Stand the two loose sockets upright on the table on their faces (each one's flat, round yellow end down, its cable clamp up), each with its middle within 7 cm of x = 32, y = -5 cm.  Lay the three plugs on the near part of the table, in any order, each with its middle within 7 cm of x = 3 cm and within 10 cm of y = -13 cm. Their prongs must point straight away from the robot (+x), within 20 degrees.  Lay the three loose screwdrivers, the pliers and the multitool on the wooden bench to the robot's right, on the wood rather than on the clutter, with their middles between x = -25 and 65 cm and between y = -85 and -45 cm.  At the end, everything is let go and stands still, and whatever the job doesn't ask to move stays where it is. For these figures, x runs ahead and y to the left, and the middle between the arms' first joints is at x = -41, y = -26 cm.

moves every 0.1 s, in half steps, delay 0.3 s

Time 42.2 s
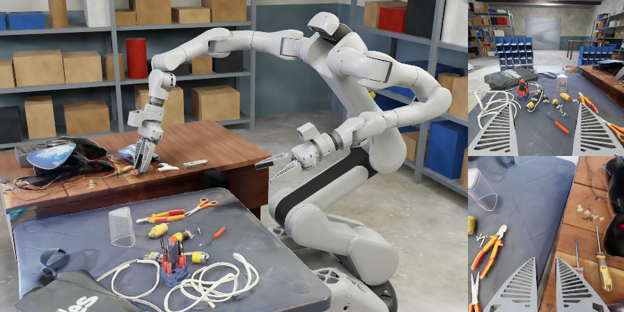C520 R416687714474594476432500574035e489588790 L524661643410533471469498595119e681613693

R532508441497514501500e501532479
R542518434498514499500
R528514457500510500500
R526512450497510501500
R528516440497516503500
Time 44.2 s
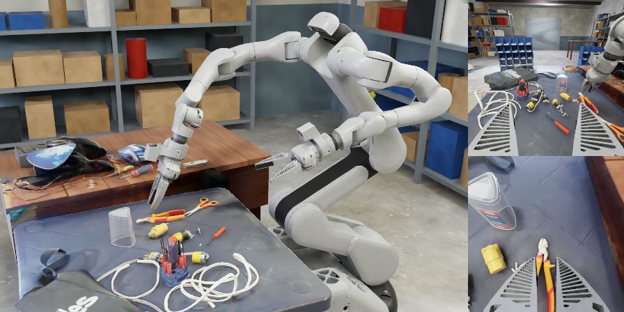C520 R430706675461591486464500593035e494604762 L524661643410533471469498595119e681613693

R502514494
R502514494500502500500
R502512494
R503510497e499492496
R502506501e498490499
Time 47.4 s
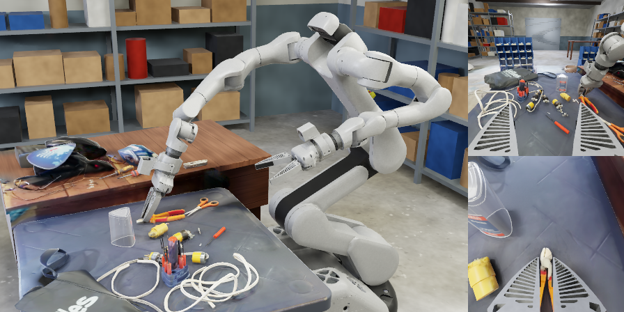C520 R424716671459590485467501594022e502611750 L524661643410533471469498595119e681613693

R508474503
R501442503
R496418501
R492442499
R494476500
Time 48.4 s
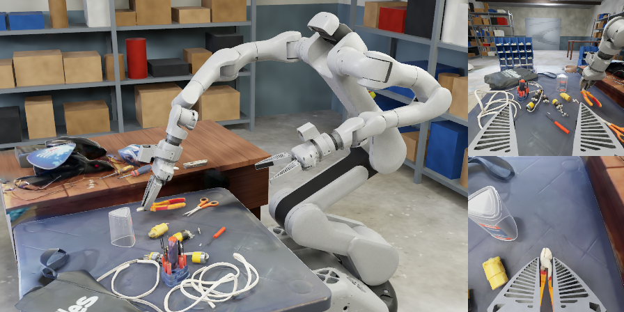C520 R424705671460590485466500594022e497602755 L524661643410533471469498595119e681613693

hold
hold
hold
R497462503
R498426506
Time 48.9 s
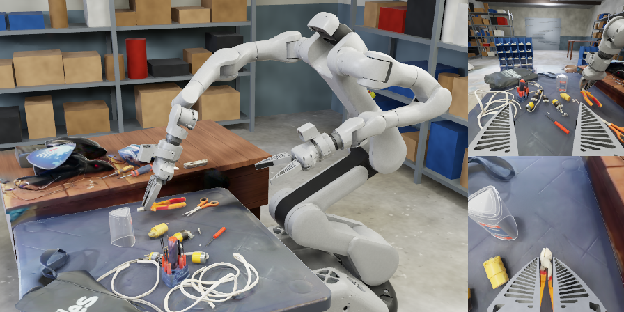C520 R425705671460591485467501594022e496601756 L524661643410533471469498595119e681613693

R493398521
R490388535
R485390554
R482398568
R480414586
R478424596
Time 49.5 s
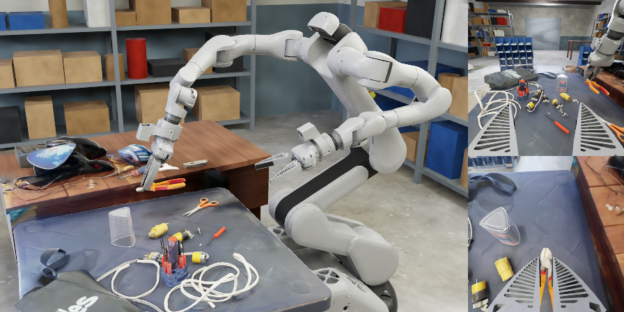C520 R424685676461591485467501594022e491590764 L524661643410533471469498595119e681613693

R482448591500502500490
R484466579e504454565
R488476576502504501490e508454556
R488474545
R490482545
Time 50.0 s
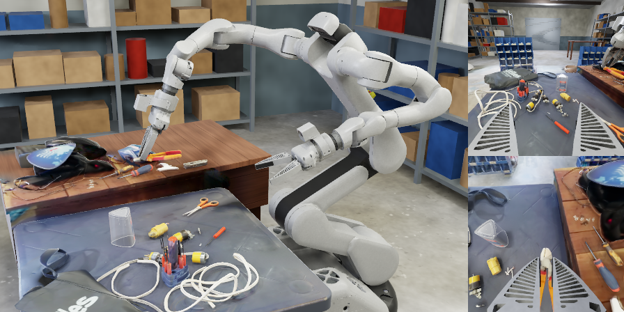C520 R420667696460591485467501595022e489577783 L524661643410533471469498595119e681613693

R490490564
R484488579500502500490
R489492555e511476536
R491496556e512476532
R487486559500502500490
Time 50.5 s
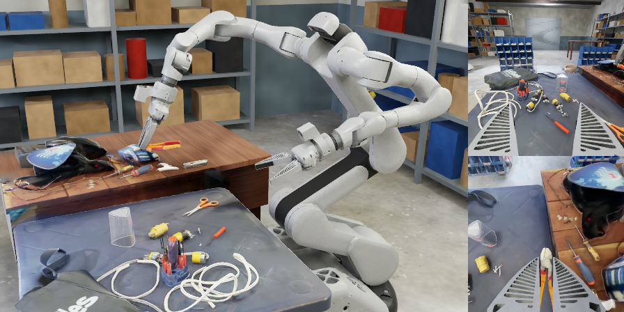C520 R418662711460590486469501595022e490571795 L524661643410533471469498595119e681613693

R484490575
R491498554
R493502555502502501490
R491504567
R486504580502502501490
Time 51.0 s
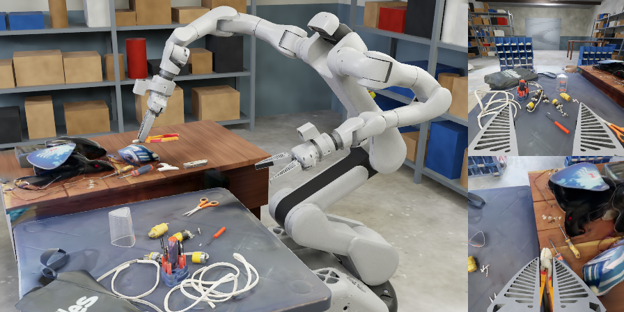C520 R415660725460590486471502596022e494568805 L524661643410533471469498595119e681613693

R493502555e514492526
R493504555501502498490e514492526
R489498562
R484504579502504501490
R493506557
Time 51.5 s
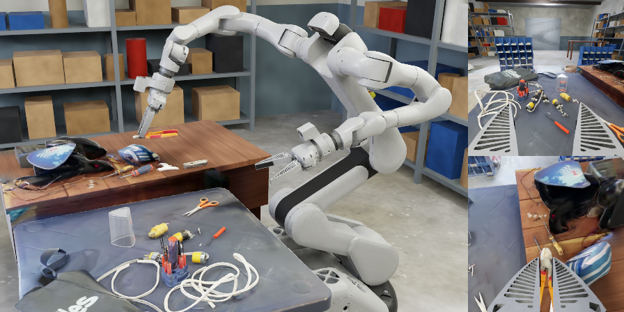C520 R413660740459591488473501596022e497568814 L524661643410533471469498595119e681613693

R493508555
R493510568501502498490
R490512581
R493510557
R495514556502502501490
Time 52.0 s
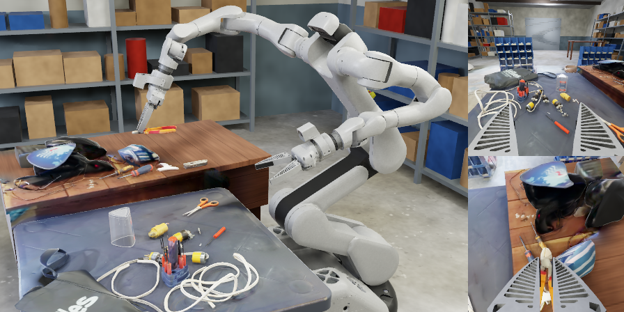C520 R409660754459590488475501597022e501569821 L524661643410533471469498595119e681613693

R493518568
R492522576501504498490e517530525
R496516554e509524516
R501530556
R496534564503502499490
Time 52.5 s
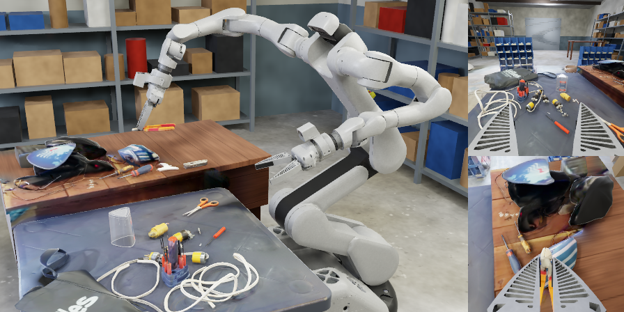C520 R406661769458590489477501597022e505572827 L524661643410533471469498595119e681613693

R494536576
R500530553
R501538551
R498548559501502496490
R500558570
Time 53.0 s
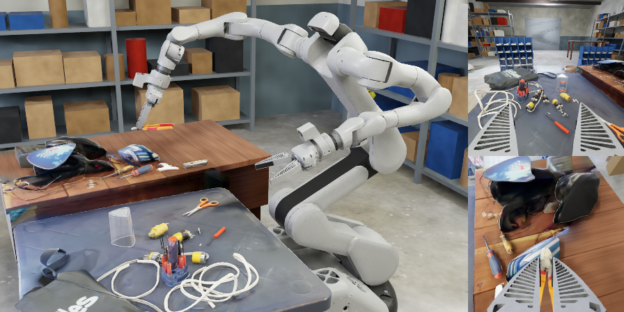C520 R403665783457590490480501598022e508576830 L524661643410533471469498595119e681613693

R504542548
R505550540503502499490
R499564540
R501574545501504498490
R502570535
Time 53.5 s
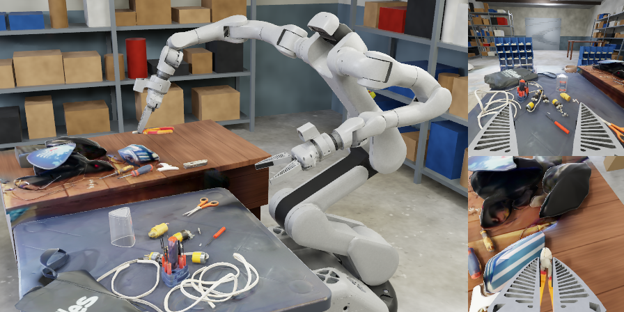C520 R401674795458590491481501598022e509580832 L524661643410533471469498595119e681613693

R506566525
R506558519
R506542513
R507536509
R506534506
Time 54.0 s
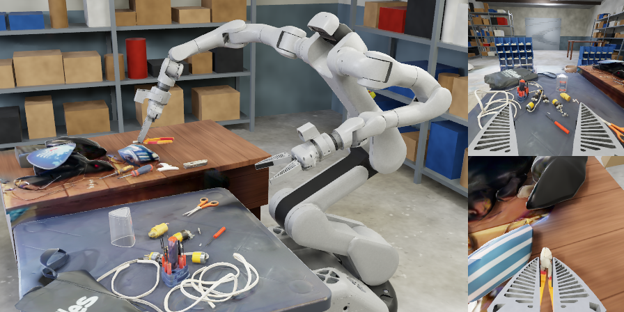C520 R400687802457590491483502599022e510584832 L524661643410533471469498595119e681613693

R507532509
R506528508
R506526506503500497490
R506520506
R507520505
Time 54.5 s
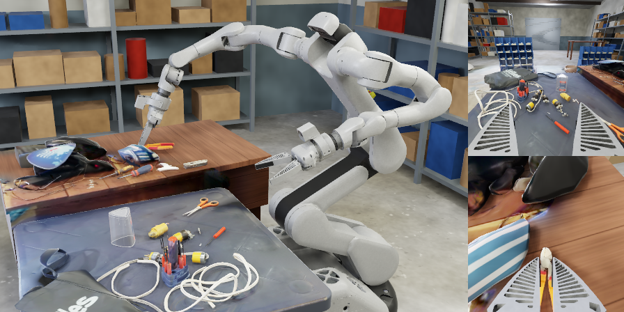C520 R400694802457590491483502599022e509586832 L524661643410533471469498595119e681613693

R507520505
R509522503
R510522501
R508516501501500498517
R508512501501500498517
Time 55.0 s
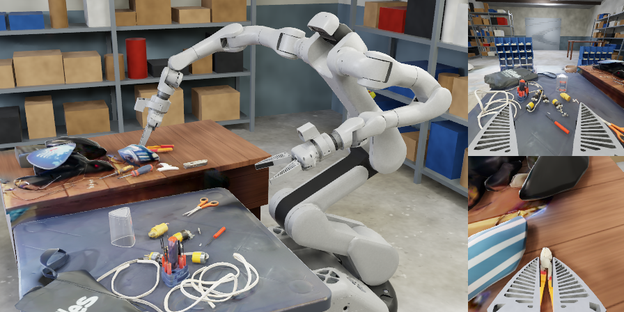C520 R400696803458590492484501599022e508587831 L524661643410533471469498595119e681613693

R508510503501500498513
R509510505
R509512503
R509512503
R508508503
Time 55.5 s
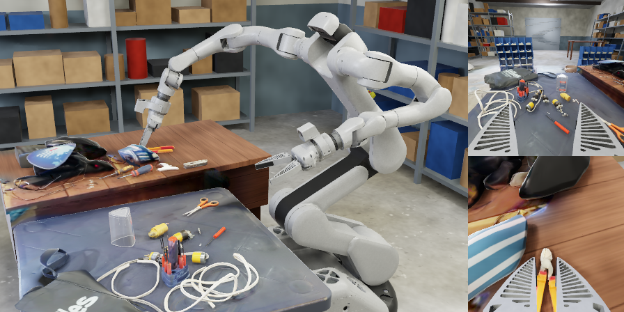C520 R400697803457590492484501599037e508588831 L524661643410533471469498595119e681613693

R504504501
R502504501
hold
hold
hold
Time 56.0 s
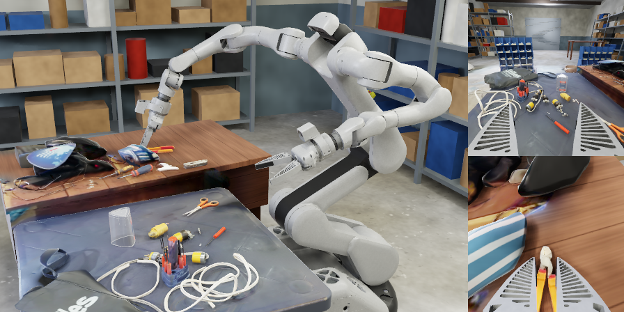C520 R401699803458590492484501599037e509588831 L524661643410533471469498595119e681613693

hold
R500464500
R502428501500496500500
R506396489499492502500
R512384479499488502500
R526392458499486504500
R537404443499484504500
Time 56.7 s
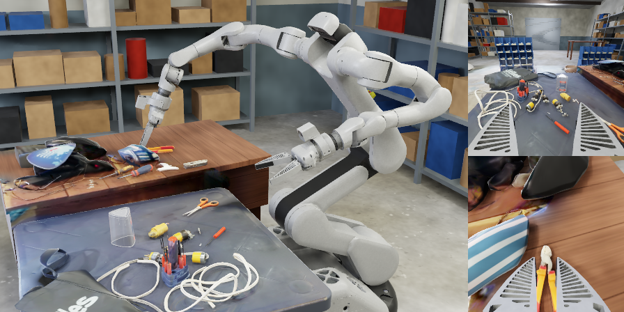C520 R402691803459591492482501598037e510585832 L524661643410533471469498595119e681613693

R542430441497486501500
R539450444497488501500
R540462446499488502500
R523472466499492504500
R523476466499492504496
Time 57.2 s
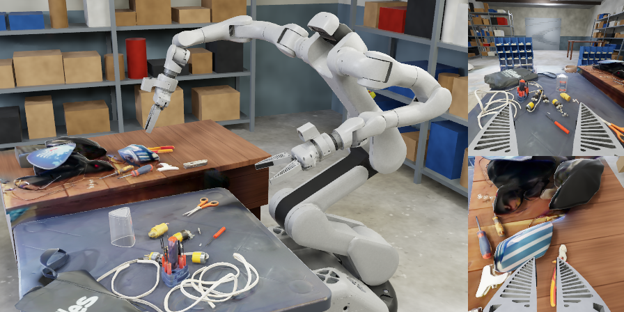C520 R412672791461591486470502596037e515580837 L524661643410533471469498595119e681613693

R535478455499488502500
R544476443497486501500
R525482466499492502500
R525486466499492502500
R536486453499488504500
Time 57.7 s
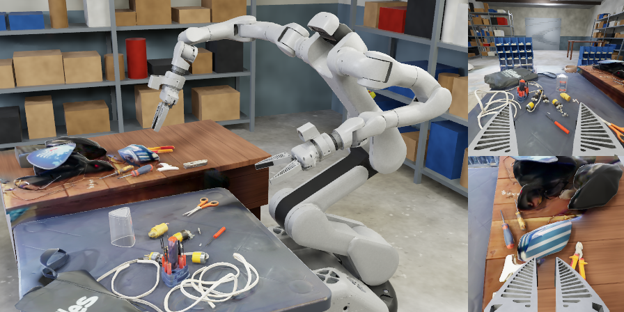C520 R422667780462591481462503592034e518580839 L524661643410533471469498595119e681613693

R544486443499486504500
R526488463499492502500
R525490464499492502500
R536492453499488504500
R544494443497486503500
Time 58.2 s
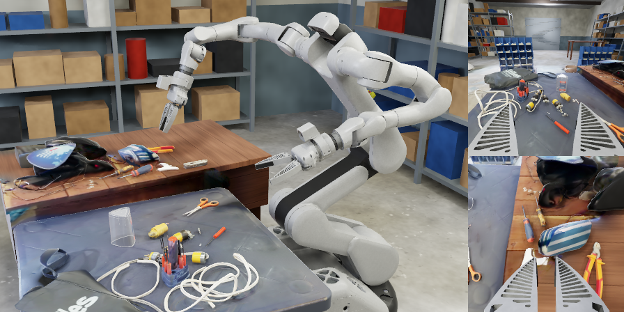C520 R431665769463590477453503588034e520581841 L524661643410533471469498595119e681613693

R525496464497492501500
R527496467499492502495
R538496454499488504495
R545494444497486503500
R525494464499492504500
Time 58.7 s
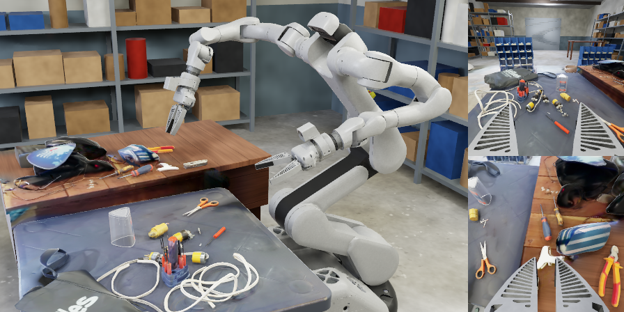C520 R440665759465589473446504584032e521582841 L524661643410533471469498595119e681613693

R525496464499492504500
R538496454499488504500
R547498445499486502500
R529500466499492502500
R527502465499490502500
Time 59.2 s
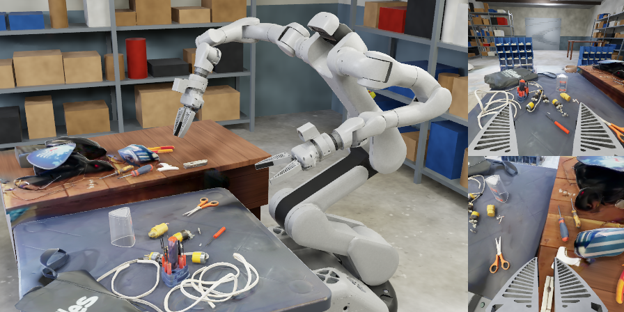C520 R450664748466588468438504578029e521582841 L524661643410533471469498595119e681613693

R538502454499488504500
R545502444499486504500
R527502467499492504500
R527502465499492504500
R534504453499488504500e483476488
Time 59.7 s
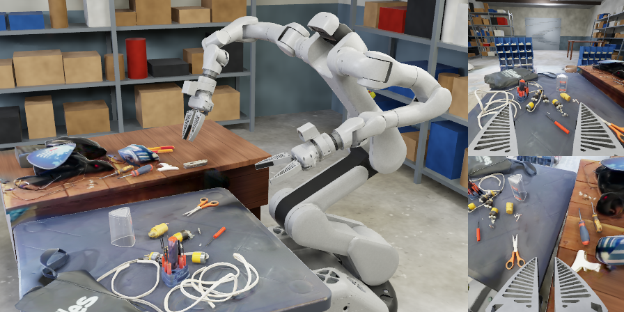C520 R460664736468587463430505571029e519581840 L524661643410533471469498595119e681613693

R541506445499486504500e477470481
R516490461499490508500
R520496461500492506500
R528502451498490506500
R540508440499488504500
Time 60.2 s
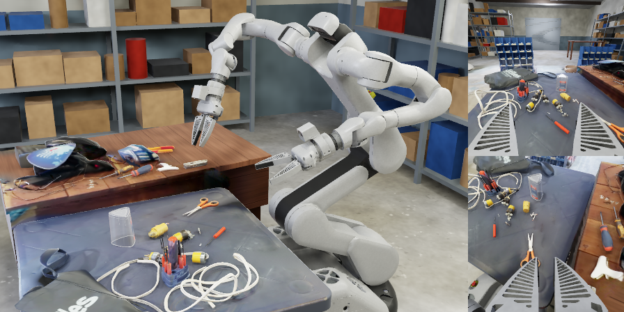C520 R470666725471586459424505565029e516577837 L524661643410533471469498595119e681613693

R522504461499492504500
R525508460499492504500
R530508445498490506500
R537512437498486506500
R523508459499490504500
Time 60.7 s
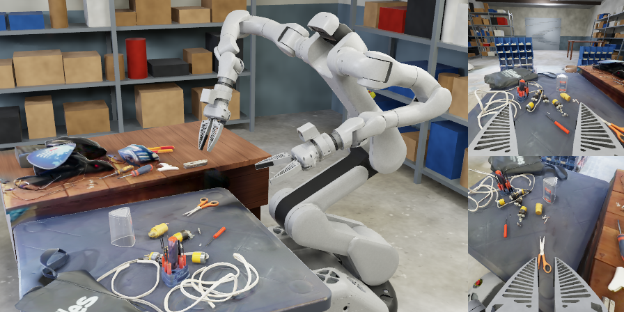C520 R477667714471585456419504559029e510574832 L524661643410533471469498595119e681613693

R521510459499492504500
R524512445498492506500
R534520436498490506500e460516445
R522514457499492504500e475518463
R522522461499492502500
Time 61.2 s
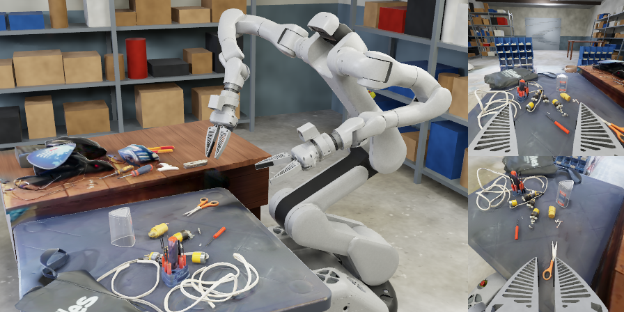C520 R484670702473584452415503553029e503572823 L524661643410533471469498595119e681613693

R518522445499492504500
R525526435496492505500
R517516457497494503500
R515520457
R510526442
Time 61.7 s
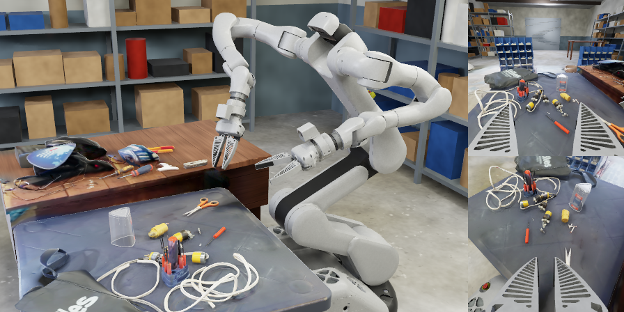C520 R491676689474582450412501547029e495575811 L524661643410533471469498595119e681613693

R518538436
R517526459
R512528460
R505536449
R508544441
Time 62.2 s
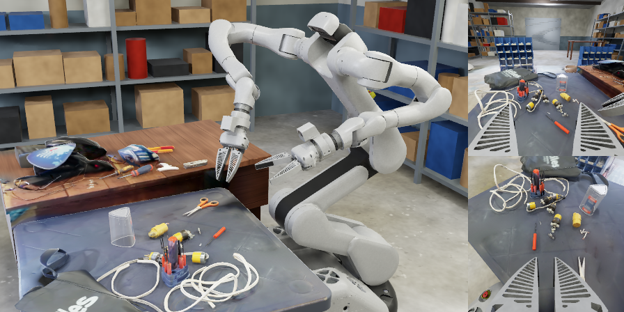C520 R494683678475582449411501546029e490581797 L524661643410533471469498595119e681613693

R508526460
R501528462
R494540451
R496546446e502530446
R501530460e503516461
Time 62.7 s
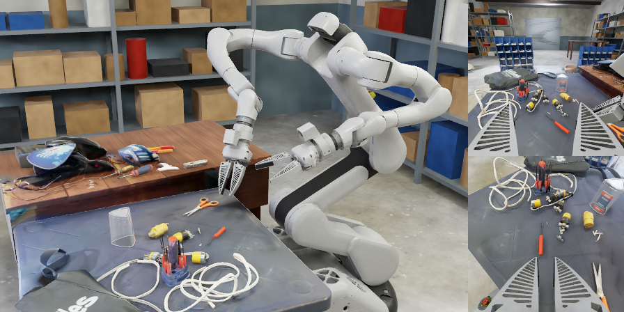C520 R496693668475582449411501546029e489587785 L524661643410533471469498595119e681613693

R497526471
R494526475
R493526478
R494522481
R495518483
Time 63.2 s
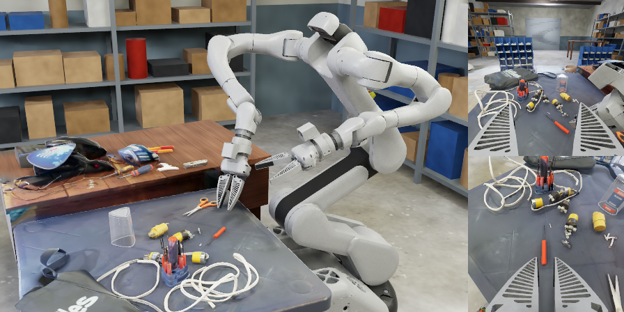C520 R495702659475582449411501546029e490593776 L524661643410533471469498595119e681613693

R496514486
R497510490
R497508490
R497506490
R497506490
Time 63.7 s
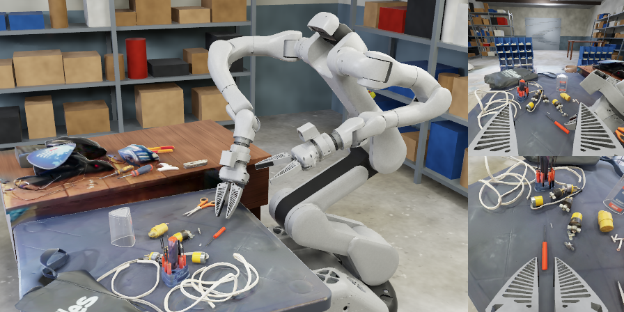C520 R493707655475582449411501546029e491597773 L524661643410533471469498595119e681613693

R497506490
R498506493
R499502496
hold
R497498497
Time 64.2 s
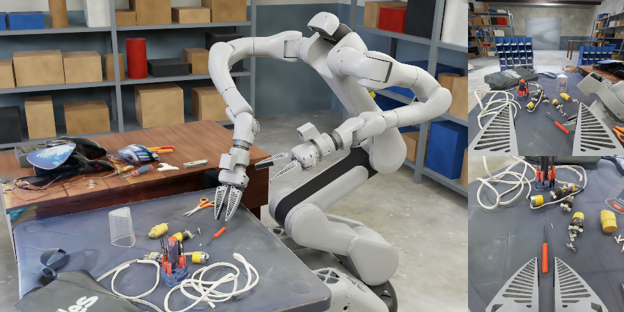C520 R493709654475582449411501546029e491598771 L524661643410533471469498595119e681613693

R497498497
hold
hold
hold
R496518488
R492538476501498503500
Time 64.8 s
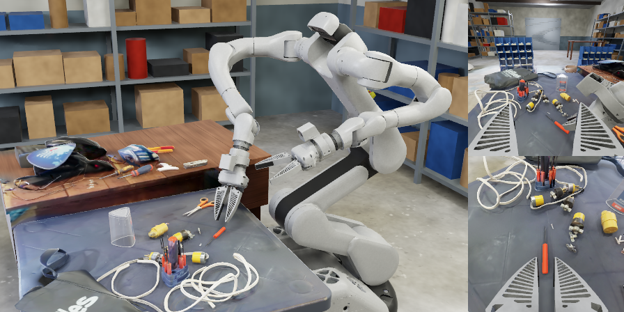C520 R493709653474582448411501546029e491599770 L524661643410533471469498595119e681613693

R492538480
R498528487
R498518493
R499514496
R499510497
R501508498
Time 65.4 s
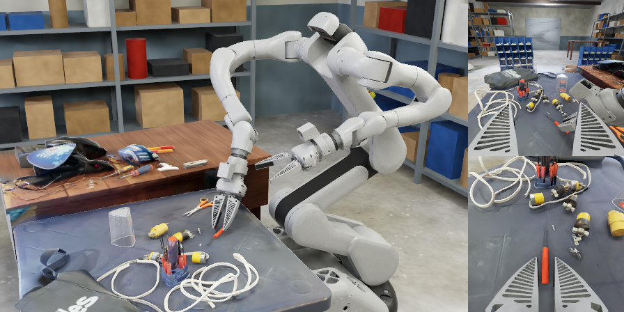C520 R491715649474581448411500545029e493603766 L524661643410533471469498595119e681613693

R500504500500500500495
R501502503500500500495
R499502502501500498492
R500502500501500498492
R499500502500500500492
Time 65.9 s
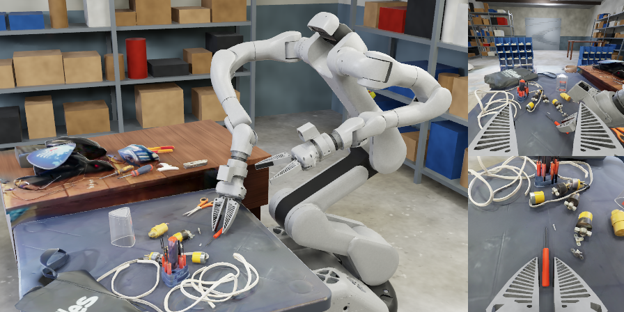C520 R490717648474581448411500545025e494604765 L524661643410533471469498595119e681613693

R502500501500500500493
R500500500500500500494
R498500499500502500495
R498500499500500500495
R500500500500500500495
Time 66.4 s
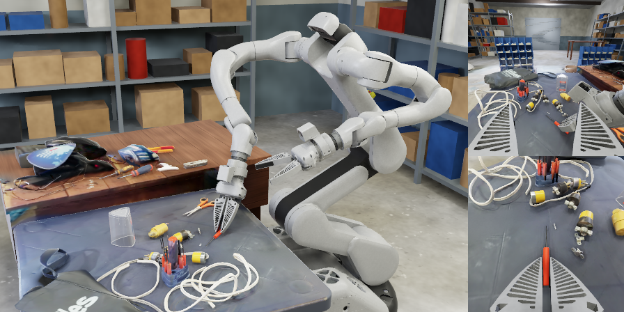C520 R491717648474582448410500545011e494604766 L524661643410533471469498595119e681613693

R506486508500500500506
R509474516
R509450529
R513432536e484468545
R506448519e490482533
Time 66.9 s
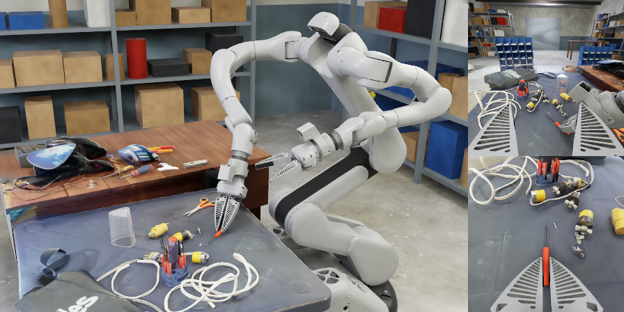C520 R492716650475582448410500544010e493603767 L524661643410533471469498595119e681613693

R497482508
R496494501
R497494497
R497494497
R497494497
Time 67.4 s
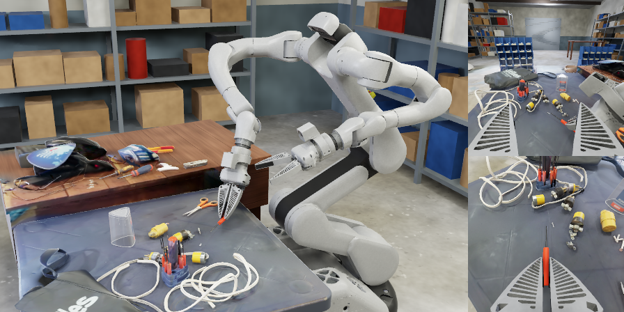C520 R494708655475582449411500545010e491599773 L524661643410533471469498595119e681613693

R497494497
R497496497
hold
hold
hold
R481496523500504500500
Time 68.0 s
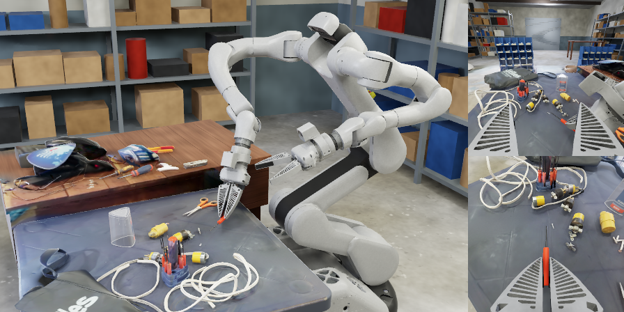C520 R494707655474582448411500545010e491598774 L524661643410533471469498595119e681613693

R465492549500506500500
R469496546
R467494544501506498500
R462494552501508498500
R456494565501510498500
R474498542501506498500
R473496539500506500500
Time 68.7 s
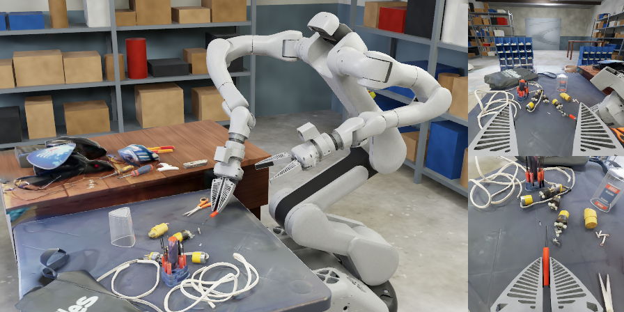C520 R487705664472582449413500548010e490596782 L524661643410533471469498595119e681613693

R467496552501508498500
R458494564501512498500e509500558
R473496539502508501500e507504539
R477498541501508498500
R471498551501510498500
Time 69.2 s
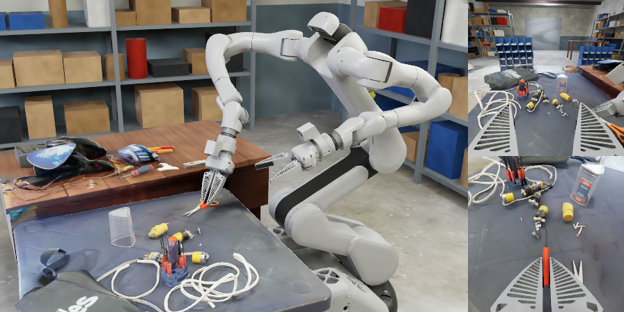C520 R478703676469582452416501554010e490592793 L524661643410533471469498595119e681613693

R458496564501512498500
R475498540501506498500
R474496542500508500500
R468496554500510500500
R458494564501512498500
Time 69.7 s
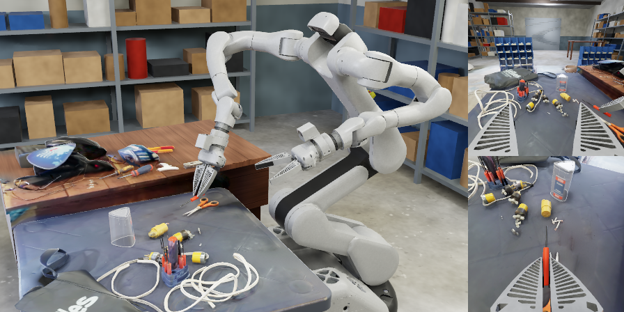C520 R469701687466582455421501561010e493592804 L524661643410533471469498595119e681613693

R476496538501508498500e515506531
R477498541501508498500e516510531
R472500554501510498500
R463498563501512498500
R477498541500508500500
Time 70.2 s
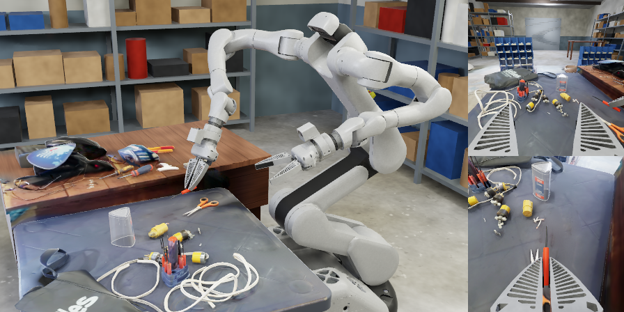C520 R461699698462582457425500567010e496590812 L524661643410533471469498595119e681613693

R477498541500508500500
R470498553501510498500
R461494562500512500500
R475498540500508500500e520510526
R477498541501506498500e521514524
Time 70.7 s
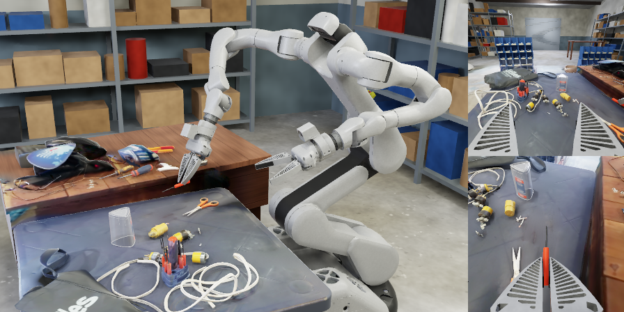C520 R453698710459582460431501572010e500590820 L524661643410533471469498595119e681613693

R470502555501508498500
R462500565501512498500
R478498539500508500500
R477498541500506500500
R470498553498508499500
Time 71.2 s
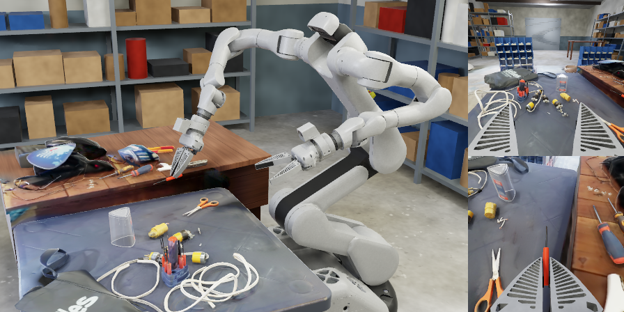C520 R444696722456582464437500577010e506591827 L524661643410533471469498595119e681613693

R465498556498510499500
R470500549501508498500
R476502544
R480502538500504500500
R488502528
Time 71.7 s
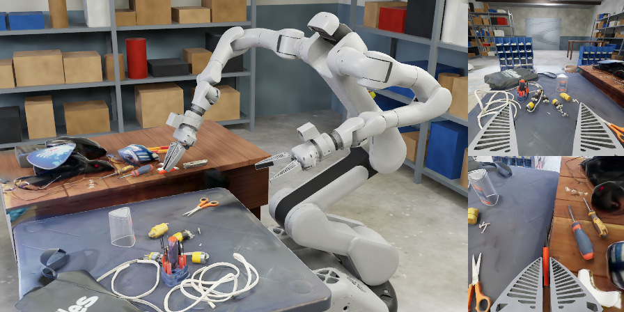C520 R436694733453581466442501581010e511591833 L524661643410533471469498595119e681613693

R493510519
R494518517501502498500
R497522516
R502520511499502497500
R504516508
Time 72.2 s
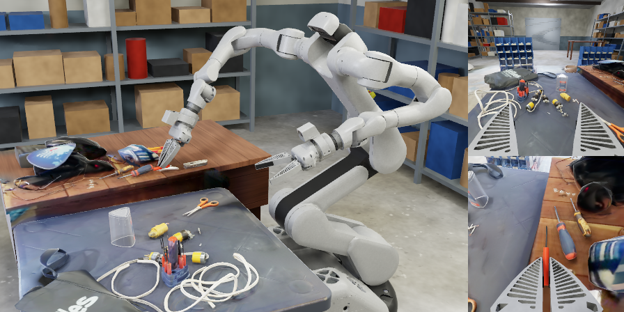C520 R431693740452581467444500583010e513591835 L524661643410533471469498595119e681613693

R504518506
R506520502
R506520500
R506520500
R508516501
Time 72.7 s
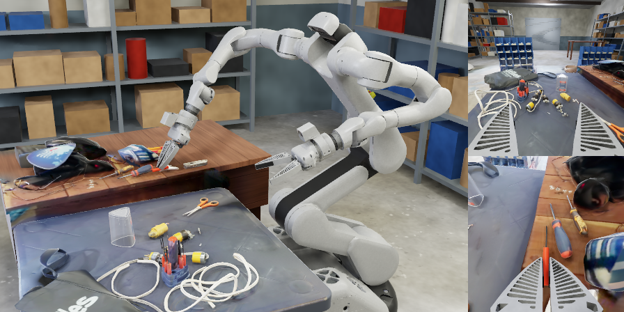C520 R429696742451581468445501584010e513592835 L524661643410533471469498595119e681613693

R508512501501500498515e495492496
R506510500501500498515e495490496
R498496495498502499510
hold
R506504500
